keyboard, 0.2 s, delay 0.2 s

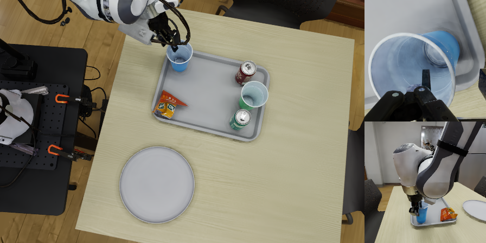R -39 874 453, 29 93 -23, -75 37 55, 50. Camera 985, 1 98 20, 100 -1 0

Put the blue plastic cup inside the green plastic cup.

-
